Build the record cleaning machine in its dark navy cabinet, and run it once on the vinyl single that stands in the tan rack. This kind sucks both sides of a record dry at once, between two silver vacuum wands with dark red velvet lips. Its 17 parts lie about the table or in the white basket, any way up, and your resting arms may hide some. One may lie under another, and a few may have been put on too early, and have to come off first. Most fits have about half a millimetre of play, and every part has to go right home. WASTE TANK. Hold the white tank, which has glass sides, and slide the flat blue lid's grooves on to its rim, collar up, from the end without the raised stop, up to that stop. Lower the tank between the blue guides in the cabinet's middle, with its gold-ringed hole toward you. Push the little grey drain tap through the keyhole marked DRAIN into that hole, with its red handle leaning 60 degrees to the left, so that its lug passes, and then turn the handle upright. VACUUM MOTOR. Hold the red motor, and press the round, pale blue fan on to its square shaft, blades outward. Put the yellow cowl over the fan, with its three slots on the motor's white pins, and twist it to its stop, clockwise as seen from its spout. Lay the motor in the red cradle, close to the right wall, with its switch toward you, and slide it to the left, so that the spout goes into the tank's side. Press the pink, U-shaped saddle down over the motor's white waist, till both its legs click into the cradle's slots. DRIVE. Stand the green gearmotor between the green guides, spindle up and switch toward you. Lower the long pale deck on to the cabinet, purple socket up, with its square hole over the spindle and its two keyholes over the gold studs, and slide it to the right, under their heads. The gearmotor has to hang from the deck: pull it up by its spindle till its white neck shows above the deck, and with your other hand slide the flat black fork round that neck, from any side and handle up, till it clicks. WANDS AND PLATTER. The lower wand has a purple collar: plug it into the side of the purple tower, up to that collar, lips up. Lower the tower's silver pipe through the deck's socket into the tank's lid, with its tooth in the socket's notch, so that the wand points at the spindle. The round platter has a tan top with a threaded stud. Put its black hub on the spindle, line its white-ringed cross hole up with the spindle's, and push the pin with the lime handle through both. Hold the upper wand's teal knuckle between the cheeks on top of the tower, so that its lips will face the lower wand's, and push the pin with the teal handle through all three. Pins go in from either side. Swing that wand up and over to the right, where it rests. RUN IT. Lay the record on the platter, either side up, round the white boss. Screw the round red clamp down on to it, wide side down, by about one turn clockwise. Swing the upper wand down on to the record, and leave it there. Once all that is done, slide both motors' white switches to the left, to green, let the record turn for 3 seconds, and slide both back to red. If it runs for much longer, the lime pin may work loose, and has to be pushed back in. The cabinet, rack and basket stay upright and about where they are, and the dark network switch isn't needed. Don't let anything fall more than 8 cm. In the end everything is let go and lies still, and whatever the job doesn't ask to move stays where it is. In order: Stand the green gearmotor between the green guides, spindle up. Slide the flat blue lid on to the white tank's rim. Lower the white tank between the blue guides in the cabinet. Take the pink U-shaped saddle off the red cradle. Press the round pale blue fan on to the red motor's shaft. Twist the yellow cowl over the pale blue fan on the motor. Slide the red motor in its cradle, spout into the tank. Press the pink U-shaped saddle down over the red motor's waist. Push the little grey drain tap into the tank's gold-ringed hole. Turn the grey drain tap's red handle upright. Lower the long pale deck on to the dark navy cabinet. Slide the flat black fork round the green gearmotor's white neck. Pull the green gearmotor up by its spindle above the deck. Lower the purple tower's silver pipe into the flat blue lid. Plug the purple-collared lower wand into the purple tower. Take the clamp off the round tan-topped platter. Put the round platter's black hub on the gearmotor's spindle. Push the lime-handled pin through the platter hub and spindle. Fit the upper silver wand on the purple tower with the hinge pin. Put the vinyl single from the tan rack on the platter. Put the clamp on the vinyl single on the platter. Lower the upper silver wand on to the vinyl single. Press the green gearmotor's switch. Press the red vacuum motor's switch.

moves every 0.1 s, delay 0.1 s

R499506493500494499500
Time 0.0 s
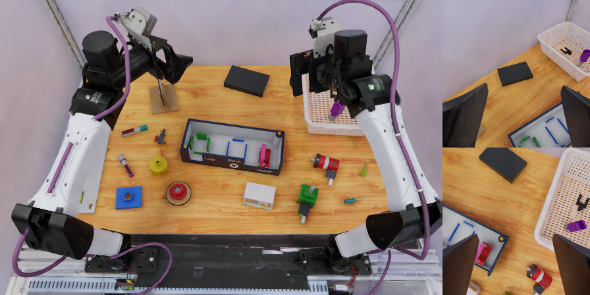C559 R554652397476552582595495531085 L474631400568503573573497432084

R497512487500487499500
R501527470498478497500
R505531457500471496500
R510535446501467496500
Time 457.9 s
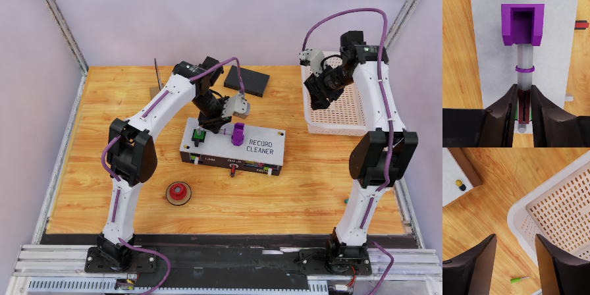C559 R571691406461586532563499578045 L498707390550586491483499402016

L504502501
L504502501
L504502501
L503502501
L503502501
L503502501
L503501501
hold
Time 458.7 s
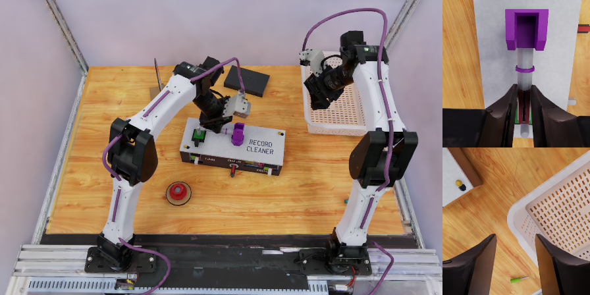C559 R571691406461586532563499578045 L500708390552585490482500402016

L495499499
L494499499
L494499499
L497499498500499504490
L499498497500499505490
L502497496500499505490
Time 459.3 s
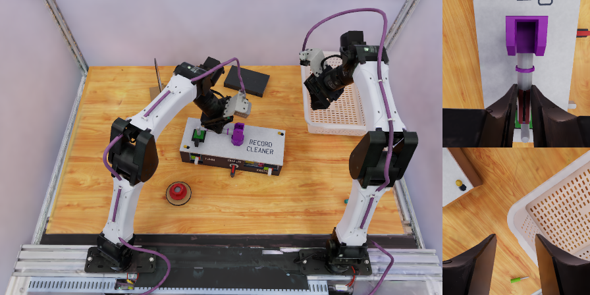C559 R571692406461586532563499578045 L501708390553584490482499402016

L504498496500499505490
L502501496499498504490
L503501496499498504490
L506501495499498503490
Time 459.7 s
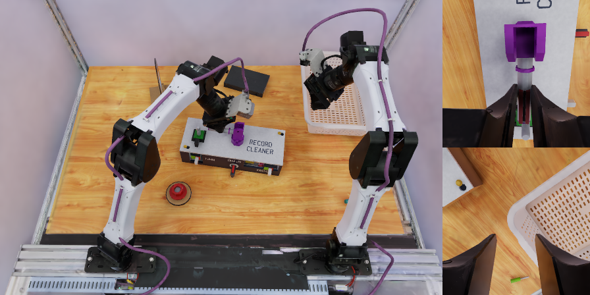C559 R571692406461586532563499578045 L502706390551586491481501402016

L508500495499499503490
L507501496
L505501496
L503501496
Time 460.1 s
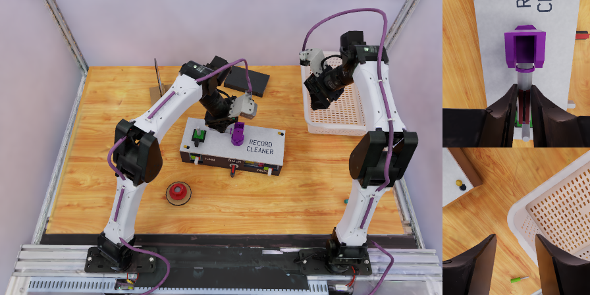C559 R571692406461586532563499578045 L503706390549586491481501402016

L501501496
L501501496
L501501497
L501501497
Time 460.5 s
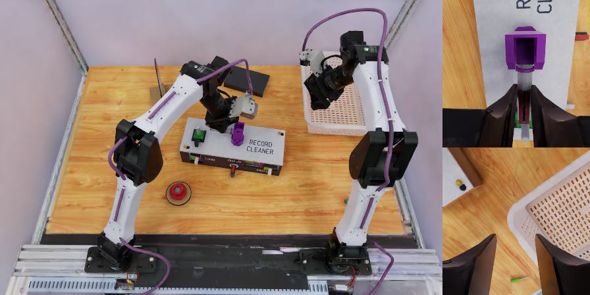C559 R571692406461586532563499578045 L503706390549587491481501402016

L501501497
L500501497
L500501498
hold
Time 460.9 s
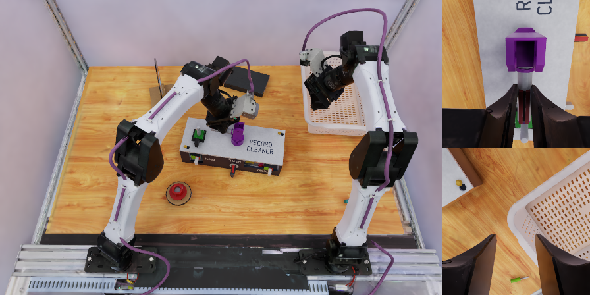C559 R571692406461586532563499578045 L504706389549587491482500402015

L501502499
L502503499
L503504499
L503505499
L503506498
L503507498
L503507497
L502507498
L501507498
L501507498
L501507498
L501507498
L500506498
L500506498
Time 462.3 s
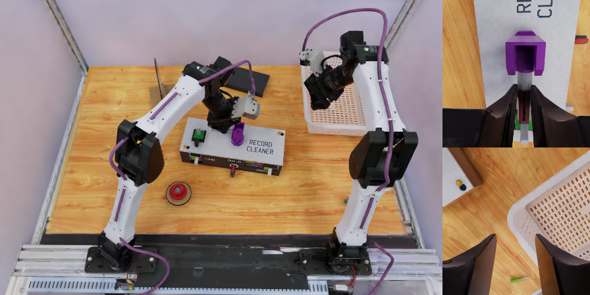C559 R571692406461586532563499578045 L504706389549587492482501402016

L500500500500500500490
L500500500
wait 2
L500501500
L501502501
L501503501
L501504501
L500506500
L500507500
L500500500
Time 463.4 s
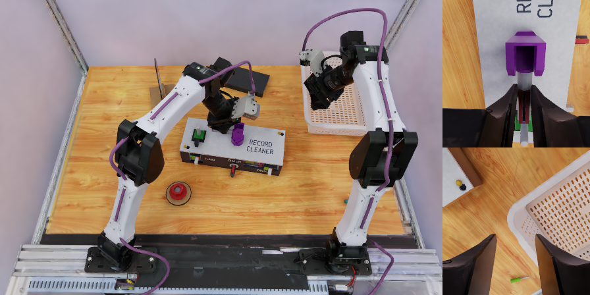C559 R571692406461586532563499578045 L504707389549587492482500402016

L500500500
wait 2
L500500500500500500516
L500500500500500500516
L499500499500500500515
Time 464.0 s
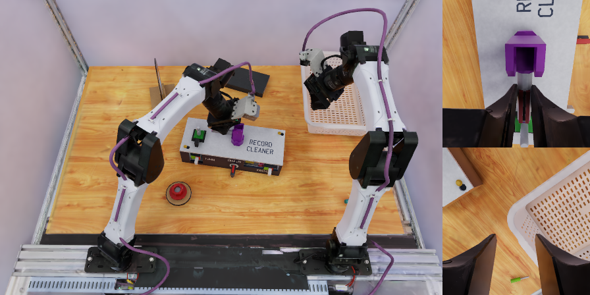C559 R571692406461586532563499578045 L505708389549587491482500402022

L496498500500500501500
L488491504
L484484504500499502500
L479478502501498503521
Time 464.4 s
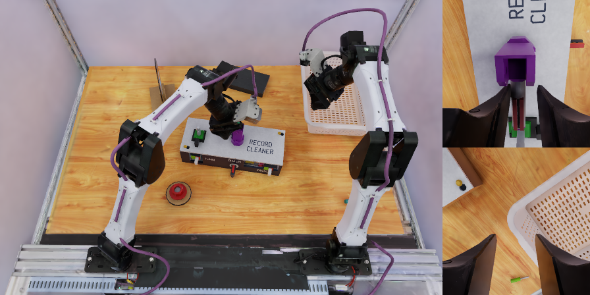C559 R571692406461586532563499578045 L506709387548587489480499402031

L474472501503497504521
L469475494503497507529
L465473488505497509515
L460471478507496513511
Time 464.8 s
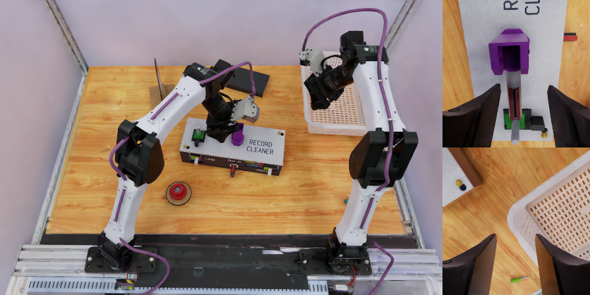C559 R571692406461586532563499578045 L503707386546588488482496402059

L456472472507496515500
L454474469508495517500
L452477462505494519500
L458480470505494516500
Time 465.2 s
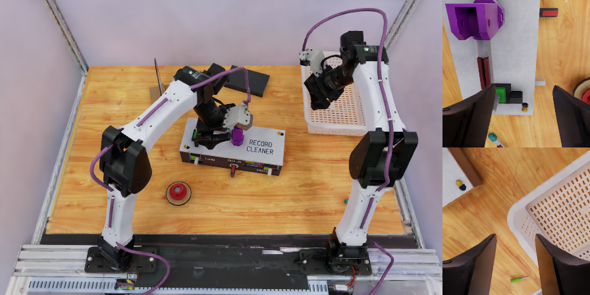C559 R571692406461586532563499578045 L494702377537593491484497401066

L460487473507494516500
L459494474507493516500
L462498476507494515500
L466503480509495513500
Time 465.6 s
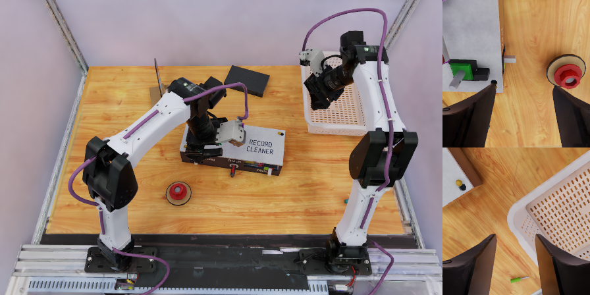C559 R571692406461586532563499578045 L485701365524597492487495401066

L469508483509495512500
L468516482509495512500
L477509491509495509500
L479508494509496508500
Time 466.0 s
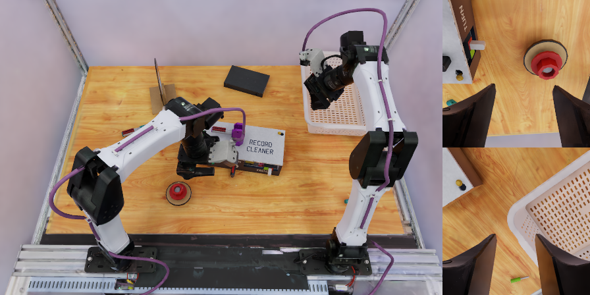C559 R571692406461586532563499578045 L477707355512599493489494401066

L482505498509496507500
L481507495508497507500
L481505495507497507500
L484502498507498506500
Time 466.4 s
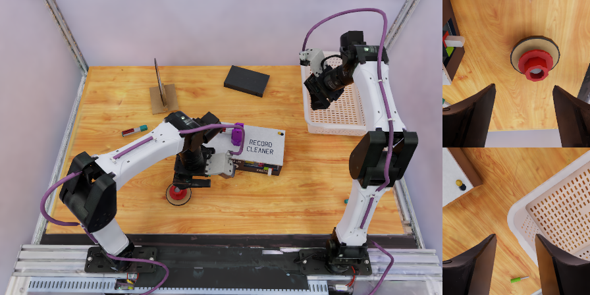C559 R571692406461586532563499578045 L473712350507600495491495401066

L487499502507498504500
L488497502506498504500
L488497502506499504500
L488496502505499504500
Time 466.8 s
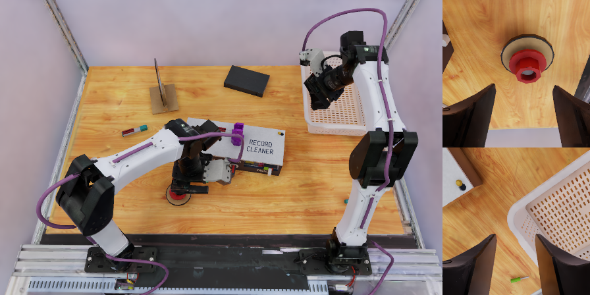C559 R571692406461586532563499578045 L471715347504600495492495400066

L488496501505499504500
L488496501505499504500
L488496501505499504500
L489494503505500503500
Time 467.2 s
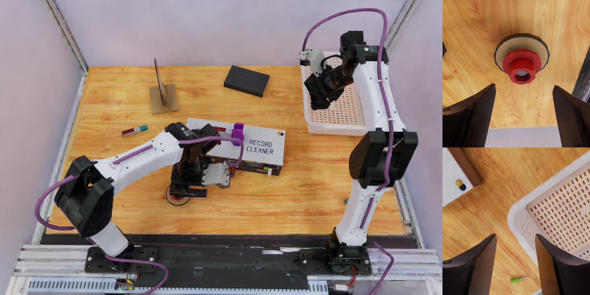C559 R571692406461586532563499578045 L470717345502600494491494401066

L491493506505499503500
L492492508506499503500
L492492508506499503500
L492492508506499503500
L492492508505499502500
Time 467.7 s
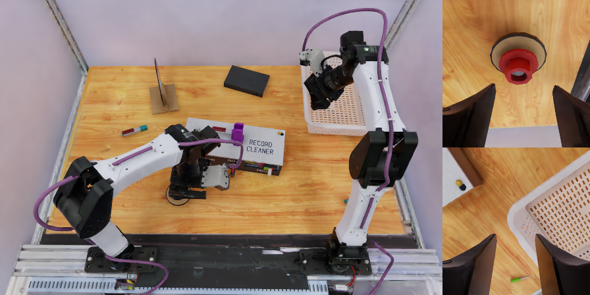C559 R571692406461586532563499578045 L469717345502600494491494401066

L493492506505500502500
L495494505503500501500
L496496502
L497498501
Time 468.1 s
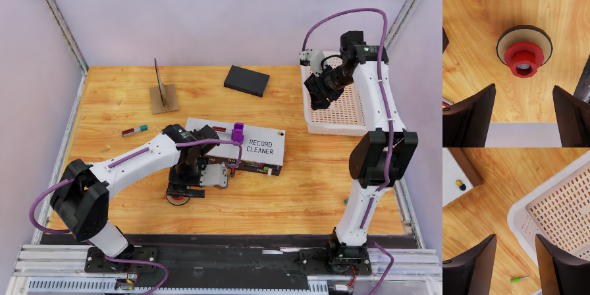C559 R571692406461586532563499578045 L468715346501600499492499400066

hold
hold
hold
hold
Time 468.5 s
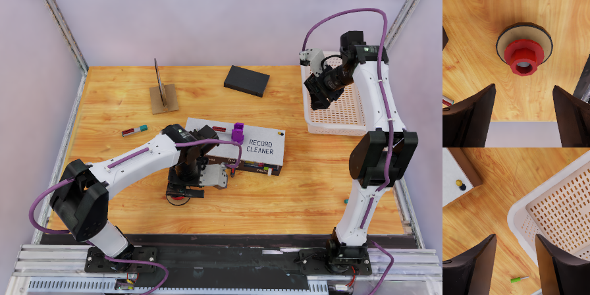C559 R571692406461586532563499578045 L467715346500600499492499400066

hold
L502500501
L502500501
L502500501
L505508504502500500500
L507515506503499500500
L507516507504499499500
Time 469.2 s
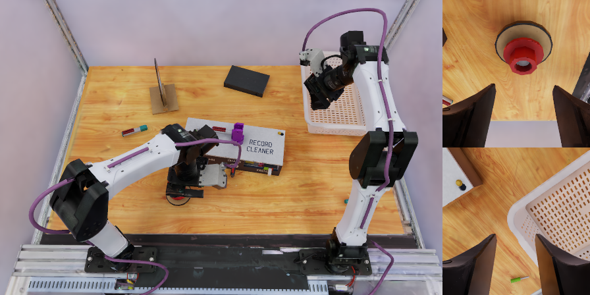C559 R571692406461586532563499578045 L467715346499600498492498400066

L504522505
L501525501
L499526499500499503500
L500523499
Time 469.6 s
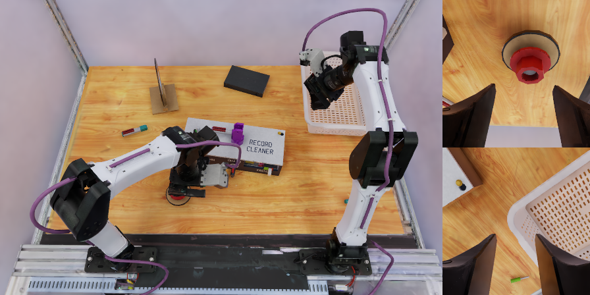C559 R571692406461586532563499578045 L468718348502600502492502400066

L500520500
L498518498
L497518496499499503500
L495519494498499504500
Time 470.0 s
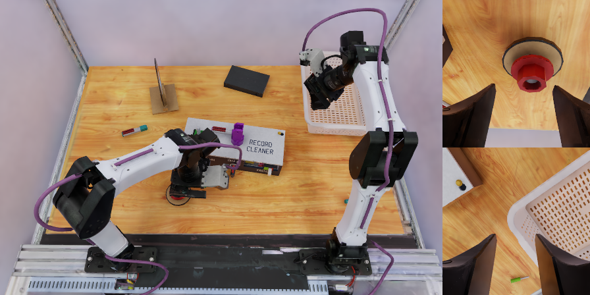C559 R571692406461586532563499578045 L469721348501600502492502400066

L495519494498499504500
L496517495498499503500
L496515495498499503500
L497512496499499503500
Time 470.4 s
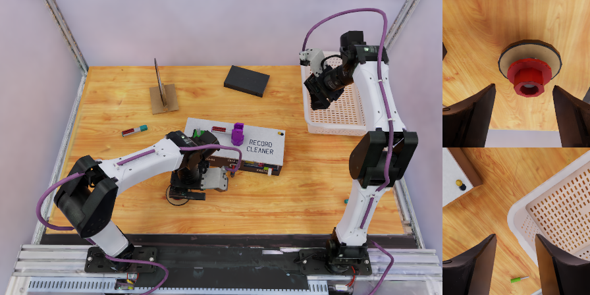C559 R571692406461586532563499578045 L468723348500600501492501400066

L497512496499499503500
L497512496499499503500
L497512496499499503500
L497510496
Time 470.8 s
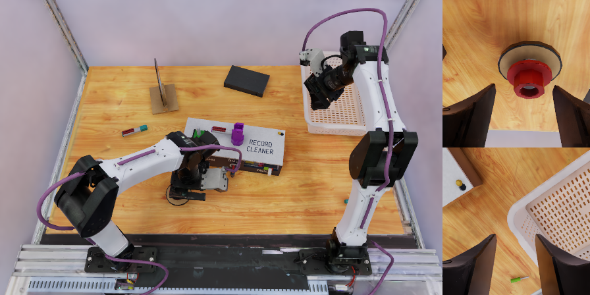C559 R571692406461586532563499578045 L468724347500600500492500400066

L499506498
hold
hold
hold
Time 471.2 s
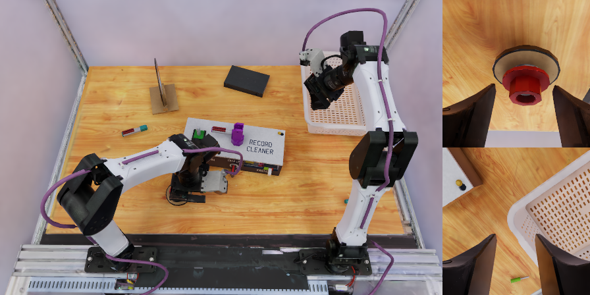C559 R571692406461586532563499578045 L467726347498600500493500400066

hold
hold
L500500499499500500460
L500500499499500500460
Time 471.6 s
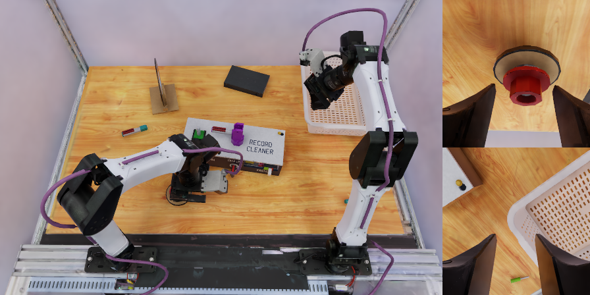C559 R571692406461586532563499578045 L467726347498600500493500400061

L500500499499500500460
L499499499500500500466
L499499499500500500466
L499499499500500500466
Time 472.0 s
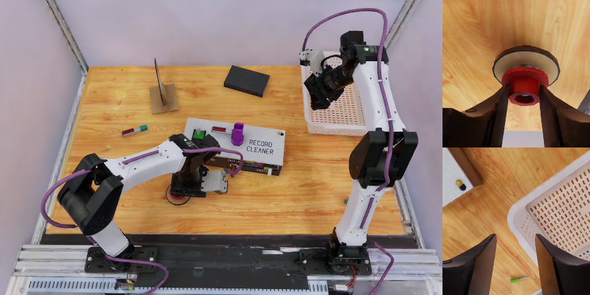C559 R571692406461586532563499578045 L467726347498600500493500400035

L499499499
L500500499
L500499499
L500499499
L499497499
L498494498499500501490
L498491499
L500489500500500500490
L501489502
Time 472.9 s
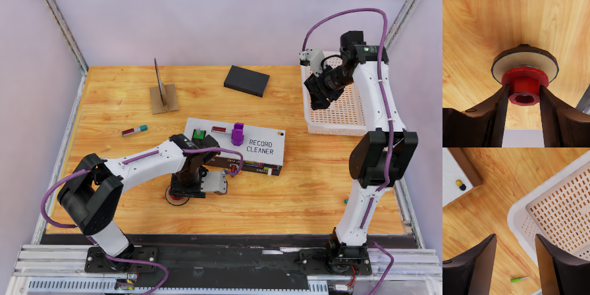C559 R571692406461586532563499578045 L467726346496600499493498400035

L503490504
L504490505502500498490
L505490505502500497490
L505490505502500497490
L505490505502500497490
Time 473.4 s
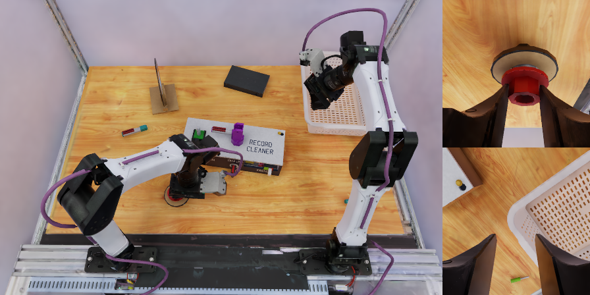C559 R571691406461586532563499578045 L466726345495600498493497400035

L505490505502500497490
L504492504
L502496502
hold
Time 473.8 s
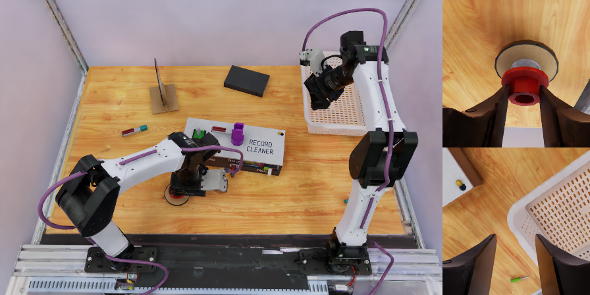C559 R571691406461586532563499578045 L467723346498600500493500400035

hold
hold
hold
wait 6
L499498499499501501490
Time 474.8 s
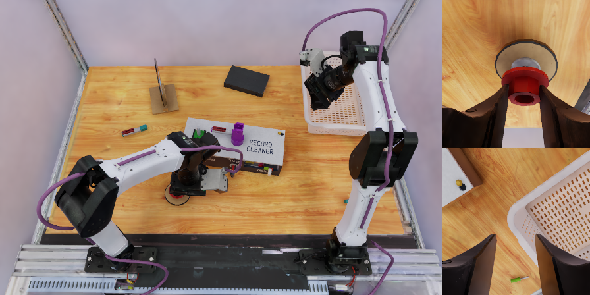C559 R571691406461586532563499578045 L467723346498600500493500400035

L498495498499502502490
L503489500499508502490
L508483503499514502490
L523477511500524501490
L535477515501532501490
L542488517501536501490
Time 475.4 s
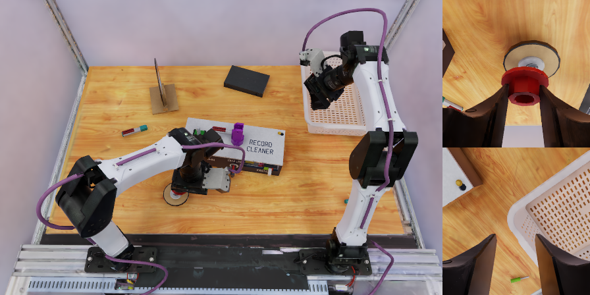C559 R571691406461586532563499578045 L471718348499600501481501402035

L544499518502538502490
L539515517502534502490
L536527517503531502490
L530532515503526501490
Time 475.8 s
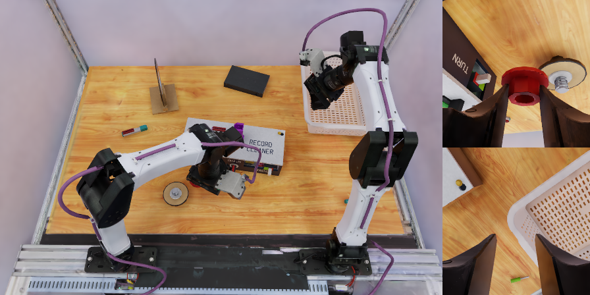C559 R571691406461586532563499578045 L484718352500600501450501413035

L528532514503522501490
L520524511503516501490
L513518507502511501490
L507511506502506501490
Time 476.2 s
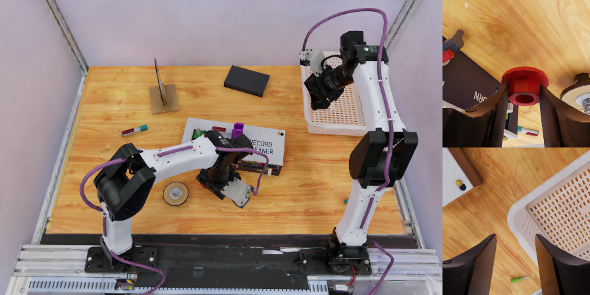C559 R571691406461586532563499578045 L491727355499600501435500424035

L505509506502504501490
L503515504502503501490
L502521504502502501490
L499523502501502502490
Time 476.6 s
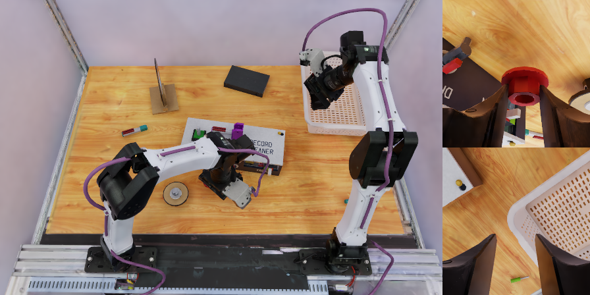C559 R571691406461586532563499578045 L493729356501600502432502426035

L496524500500501504490
L497518500500501504490
L497513500501501503490
L497509500501501503490
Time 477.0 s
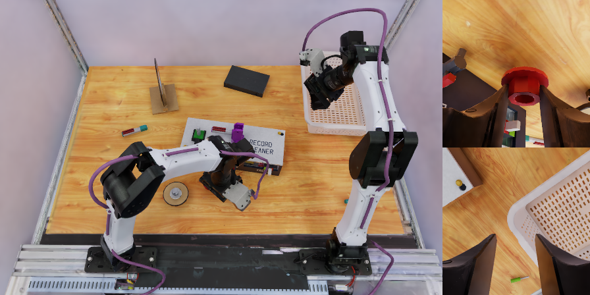C559 R571691406461586532563499578045 L493733356500600502432501426035

L497507500501501503490
L497506500501501503490
L497506500501501503490
L497506500501501503490
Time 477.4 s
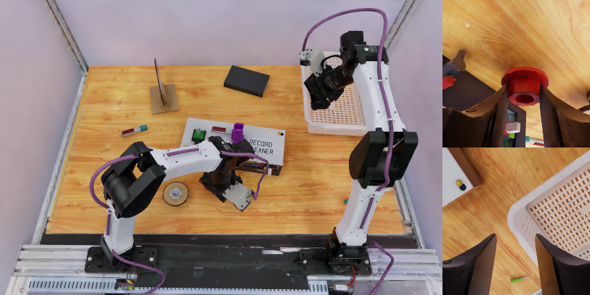C559 R571691406461586532563499578045 L492734356500600502432502427035

L497505500
L498503500
hold
hold
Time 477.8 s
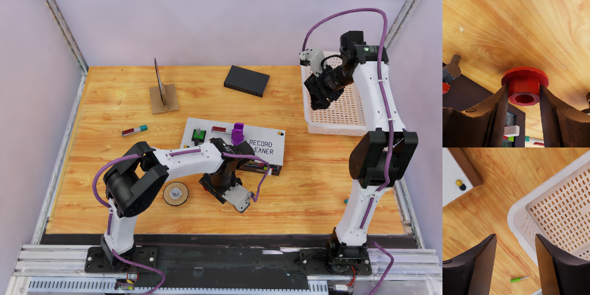C559 R571691406461586532563499578045 L492735355498600502432500427035

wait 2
L501502500
L502505500
L503508500501501500490
L502510499
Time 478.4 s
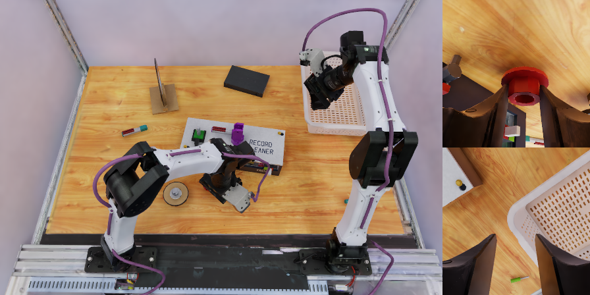C559 R571691406461586532563499578045 L492736356498600503432500427035

L501510499
L500509500500500500490
L500506501
L501503501
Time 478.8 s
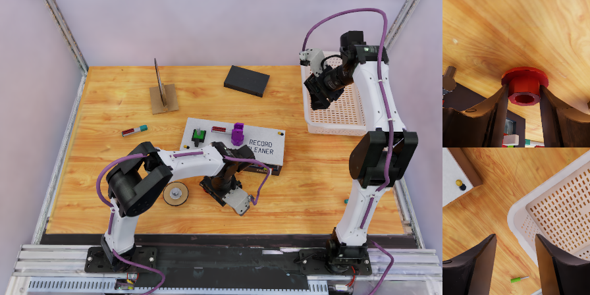C559 R571691406461586532563499578045 L492738355497600503431500428035

L501503501
L500503501
L501503501
L501503501
L500500500
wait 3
L500500500500500500516
L500500500500500500516
L500500500500500500515
hold
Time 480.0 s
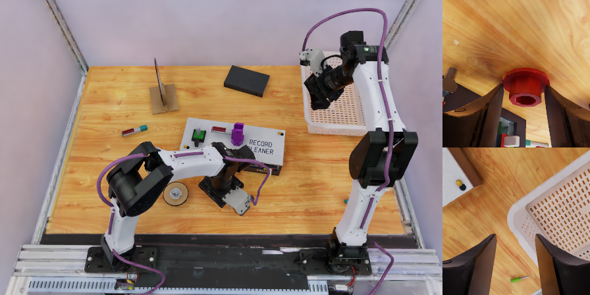C559 R571691406461586532563499578045 L492739355498600503431501428049

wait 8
L498495499
L496490497499500502500
L493480496499499503500
L492470496499498502500
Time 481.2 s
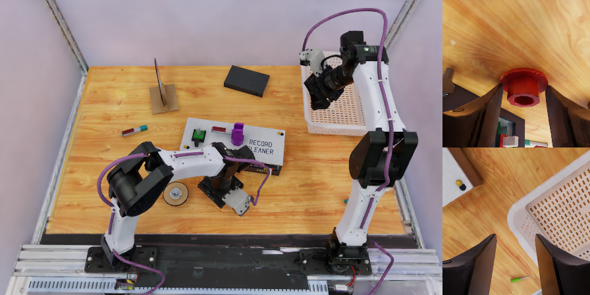C559 R571691406461586532563499578045 L491739354496600502431499428050

L491459496501495502500
L490450497504493501500
L485447495506490502500
L480448493507488503500
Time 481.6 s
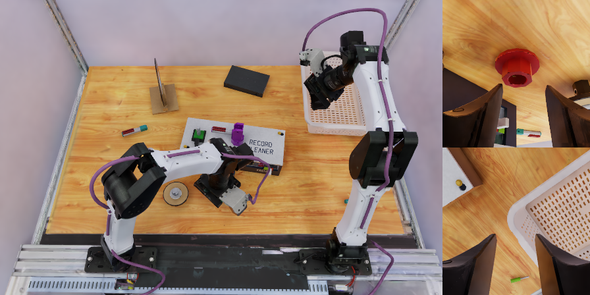C559 R571691406461586532563499578045 L488731353492600501432495426050

L474457489508485505500
L471466488509483506500
L476475490508485505500
L475485489507487505500
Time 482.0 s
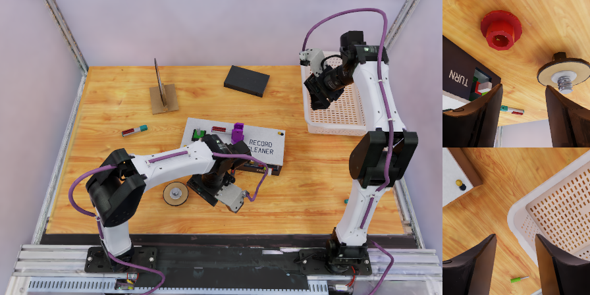C559 R571691406461586532563499578045 L483721351488599506439497420050

L476492489506488505500
L477495489505489505500
L481494491505491503500
L485493494505492502500
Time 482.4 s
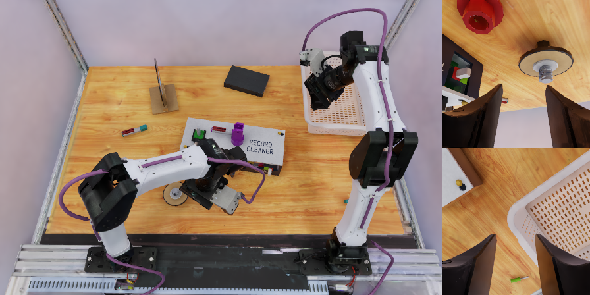C559 R571691406461586532563499578045 L476719347481598509448498415050

L487494495504493501500
L489494495504494501500
L489495494503495501500
L489496493502496502500
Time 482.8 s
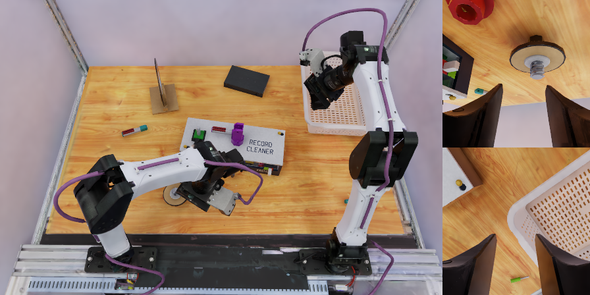C559 R571691406461586532563499578045 L473719346479597510452499412050

L491495494502497501500
L493495496502497501500
L495495497502498500500
L496495498502498500500
